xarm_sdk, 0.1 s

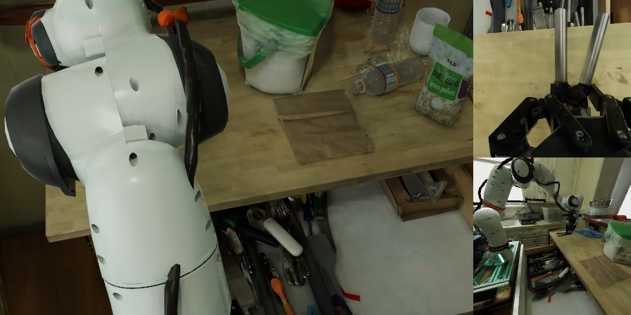R 586 15 73, -33 -20 -92, -4 98 -19, 51. Camera -190 2 860, 66 -13 -74, -19 -98 0
arm.set_servo_cartesian([585.6, 15.3, 73.5, -168.1, -19.6, 178.2])
arm.set_gripper_position(489)

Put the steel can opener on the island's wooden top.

arm.set_servo_cartesian([612.2, 19.8, 28.7, -167.9, -21.1, 178.1])
arm.set_gripper_position(98)
